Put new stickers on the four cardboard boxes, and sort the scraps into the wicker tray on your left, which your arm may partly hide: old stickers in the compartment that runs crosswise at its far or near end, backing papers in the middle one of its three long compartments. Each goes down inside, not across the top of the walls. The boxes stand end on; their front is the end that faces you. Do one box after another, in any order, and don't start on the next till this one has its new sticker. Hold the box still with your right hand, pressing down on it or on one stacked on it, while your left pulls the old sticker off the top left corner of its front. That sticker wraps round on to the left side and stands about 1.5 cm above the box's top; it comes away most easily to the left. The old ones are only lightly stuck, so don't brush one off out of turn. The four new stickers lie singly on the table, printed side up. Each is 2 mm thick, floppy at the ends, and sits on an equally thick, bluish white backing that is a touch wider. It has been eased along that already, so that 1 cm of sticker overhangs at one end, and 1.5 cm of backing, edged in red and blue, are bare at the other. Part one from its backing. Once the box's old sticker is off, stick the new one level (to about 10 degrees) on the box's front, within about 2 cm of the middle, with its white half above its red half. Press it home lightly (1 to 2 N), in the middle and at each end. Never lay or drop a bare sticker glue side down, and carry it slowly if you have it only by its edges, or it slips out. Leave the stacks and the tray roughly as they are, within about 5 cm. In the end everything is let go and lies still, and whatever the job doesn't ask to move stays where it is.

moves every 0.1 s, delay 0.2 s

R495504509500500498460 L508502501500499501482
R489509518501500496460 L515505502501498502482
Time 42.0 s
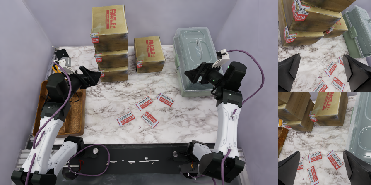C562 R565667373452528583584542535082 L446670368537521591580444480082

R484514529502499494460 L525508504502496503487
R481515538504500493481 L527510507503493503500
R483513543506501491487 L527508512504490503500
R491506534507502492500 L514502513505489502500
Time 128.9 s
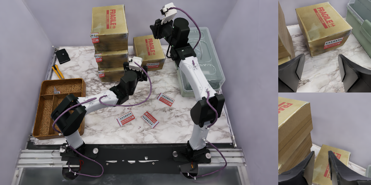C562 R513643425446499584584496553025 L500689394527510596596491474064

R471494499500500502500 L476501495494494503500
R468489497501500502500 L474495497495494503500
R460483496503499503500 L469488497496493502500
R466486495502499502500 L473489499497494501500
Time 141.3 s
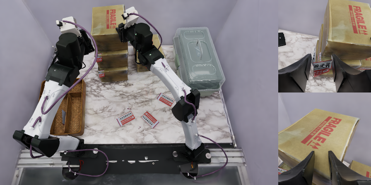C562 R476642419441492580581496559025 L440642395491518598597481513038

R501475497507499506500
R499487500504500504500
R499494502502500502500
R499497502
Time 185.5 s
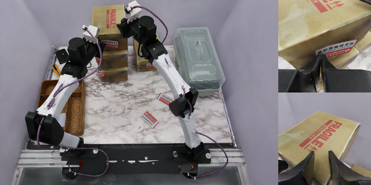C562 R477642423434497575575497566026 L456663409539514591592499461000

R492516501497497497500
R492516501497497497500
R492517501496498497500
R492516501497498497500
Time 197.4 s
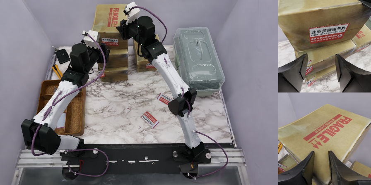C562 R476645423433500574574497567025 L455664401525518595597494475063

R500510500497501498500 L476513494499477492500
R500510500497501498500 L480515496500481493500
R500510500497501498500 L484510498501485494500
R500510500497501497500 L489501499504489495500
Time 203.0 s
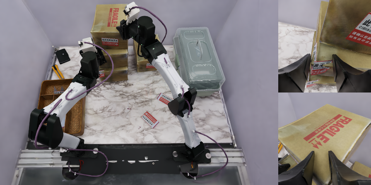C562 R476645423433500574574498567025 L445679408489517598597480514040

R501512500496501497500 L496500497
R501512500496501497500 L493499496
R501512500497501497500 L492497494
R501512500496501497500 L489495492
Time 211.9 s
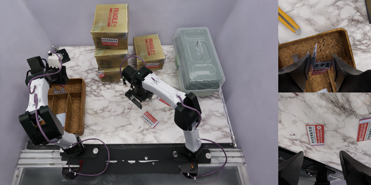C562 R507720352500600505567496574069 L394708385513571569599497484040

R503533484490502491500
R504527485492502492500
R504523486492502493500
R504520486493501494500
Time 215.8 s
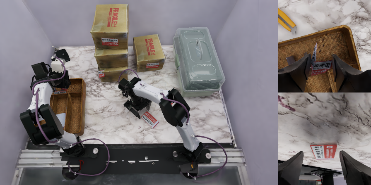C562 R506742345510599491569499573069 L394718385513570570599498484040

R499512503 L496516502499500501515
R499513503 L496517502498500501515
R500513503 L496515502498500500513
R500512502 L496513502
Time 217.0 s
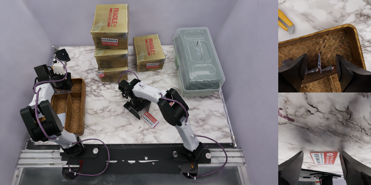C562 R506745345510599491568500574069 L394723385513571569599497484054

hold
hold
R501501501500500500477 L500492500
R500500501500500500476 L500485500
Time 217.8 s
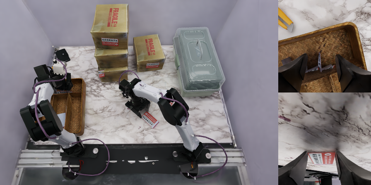C562 R506745346511599491568500574052 L394722384514572568599497484054

R499497499500500500504 L545477482508512493500
R498490499 L551489479506514491500
R498482500 L552492478505514490500
R498478500 L549491481506513491500
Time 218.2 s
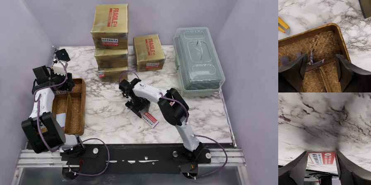C562 R506745346511599491568500574052 L403714380521565573597497475054

R498471501501502501500 L550485482508514491500
R498467501501503502500 L550483482509513490500
R499466500501504502500 L547485483508512490500
R498467503503509504500 L548485482507513489500
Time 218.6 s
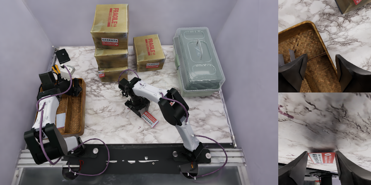C562 R506743346510599490568500574052 L415713373533560573593494463054

R498468506505515505500 L549485482507513489500
R497468508506517507500 L546487483507512489500
R495466510508519509500 L548487481507512489500
R492465511509520510500 L548485481507512489500
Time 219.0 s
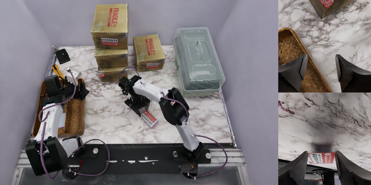C562 R506740347509599489573501568052 L428711368545552573587491452054

R491467511509520510500 L545485482506512490500
R491470510508521511500 L545485481506512490500
R492472510508521511500 L545486480506512489500
R493474510507520511500 L543488480505511490500
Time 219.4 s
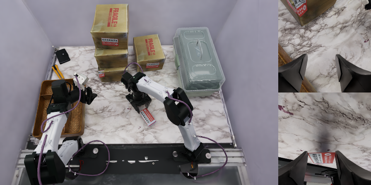C562 R504735350501600493583503555052 L440708363556544570581490442054

R492473511508521511500 L544487480506511490500
R491472512508522512500 L544485481506511490500
R491473511507520511500 L539487484506509491500
R490471513508522513500 L532488487505506492500
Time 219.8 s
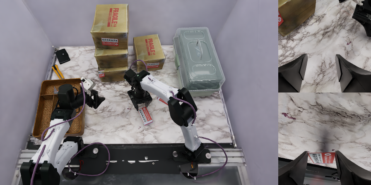C562 R504733353494600497591507540052 L453705356569535564571489430054

R489470515508524515500 L525489491504504492500
R489468516508527517500 L516491495503502494500
R488466518508528518500 L509493499501500495500
R487465520508529519500 L504494501500498497500
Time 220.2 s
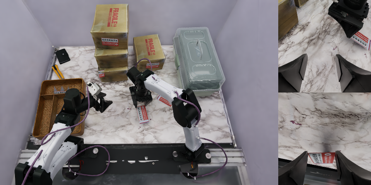C562 R502730355485599503597514521052 L462704352576528559563489424054

R486465520508528519500 L503496500500499497500
R486465520507528520500 L503496499
R485465520507528521500 L502497499
R485464521507528522500 L502497499
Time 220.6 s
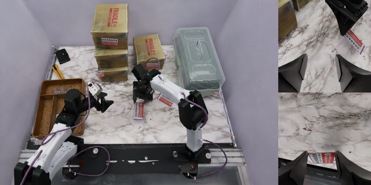C562 R501726360475596511597526498052 L463703353576526560564489424054

R485463522507527523500 L501498499
R485461523506526524500
R485460524506526525500
R485459524506526525500
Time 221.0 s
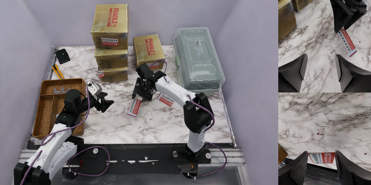C562 R499723363465591520588540475052 L463702352576525560564487424054

R485459523506524525500
R486461520506518521500
R488462519506516520500
R489464517505514518500
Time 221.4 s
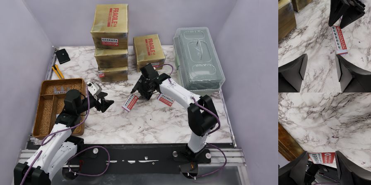C562 R497719368456585529574553457052 L463702352576525560564487424054

R491465515505513517500
R492464514505512517500
R493466512506509514500
R494465511506509514500
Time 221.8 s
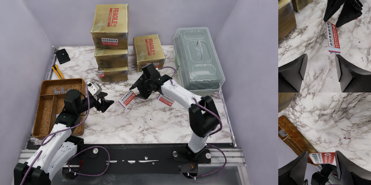C562 R495717371451580534562559449052 L463702352576525560564487424054

R494465512506509514500
R495466510506508513500
R496468509506506511500
R497469507507504509500
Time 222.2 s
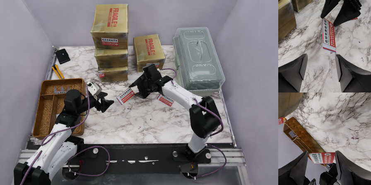C562 R494716372448577537554563445052 L463702352576525560564487424054

R497471506507503508500
R498472505506503507500
R498472505506502506500
R499474504506502505500
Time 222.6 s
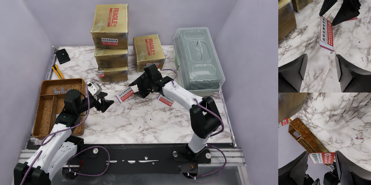C562 R493715373446575538551565444052 L463702352576525560564487424054

R499482503505501504500
R499492503502501502500
R499501502
R500506500
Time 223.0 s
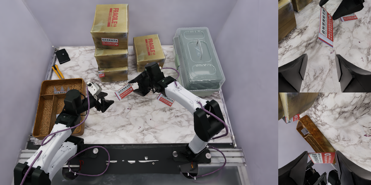C562 R493707374443569544546571447052 L463702352576525560564487424054

R500506500
R500506500
R500506500
R500506500
R500505500
R500505500
R500505500
R500503500
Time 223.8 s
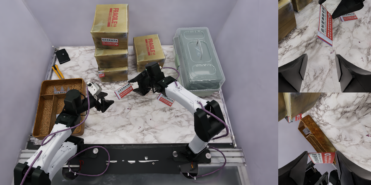C562 R493707374443570543546571447052 L463702352576525560564487424054

hold
hold
hold
hold
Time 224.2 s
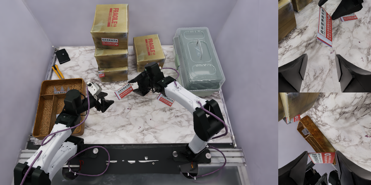C562 R493708374443571543546570446052 L463702352576525560564487424054

L501501500497500498500
L502502501495500496500
L503503502490501492500
L505503502485502487500
L505504504482502484500
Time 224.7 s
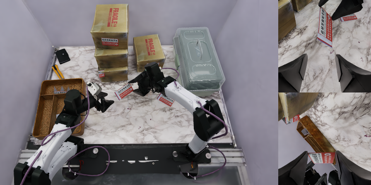C562 R493709374444571543547570446052 L464702352577525559563484424054

L506502503481502482500
L508499502482503481500
L509496501482503480500
L508495502483503480500
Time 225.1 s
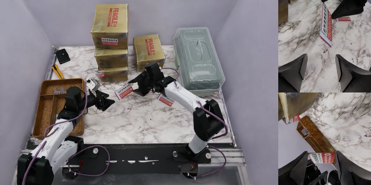C562 R493709374444571543547570446052 L464706354580526554560461430054

L508495502483503480500
L508494503485503481500
L509493503486503483500
L510490504491503487500
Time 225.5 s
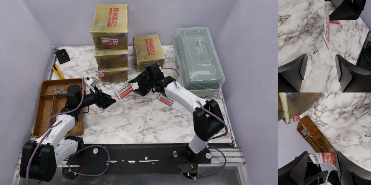C562 R493708374444571543547570446052 L466708355584522549551439440054

L510488504496502491500
L510488505499502494500
L510489505501501496500
L510490506501501497500
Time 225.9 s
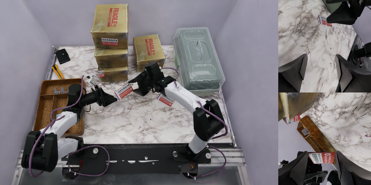C562 R493708374444571543547570446052 L468708356586518547545429445054

L510490507
L506490509
L504489509503499499500
L502488509503499499500
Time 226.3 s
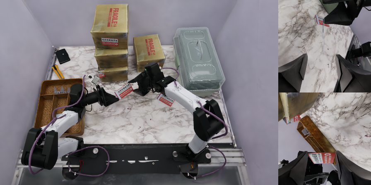C562 R493708374444571543547570446052 L470708356588518544542428445054

L502487509503499499500
L502488509503499499500
L502489508503499499500
L502491506
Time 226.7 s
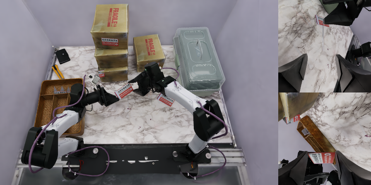C562 R493708374444571543547570446052 L470707357588517545542428445054

L501495504
L501497502
hold
hold
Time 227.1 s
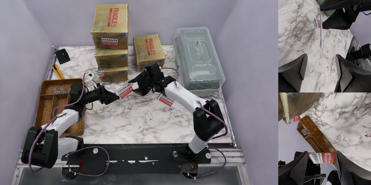C562 R493708374444571543547570446052 L471705358588516546542429444054

hold
hold
L500500500500500500460
L500500500500500500460
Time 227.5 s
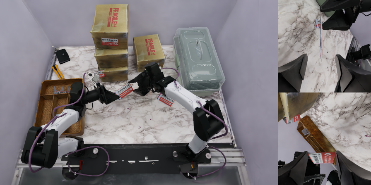C562 R493708374444571543547570446052 L471705358587516546542429444054

L500500500500500500460
L500500500500500500485
L500500500500500500492
hold
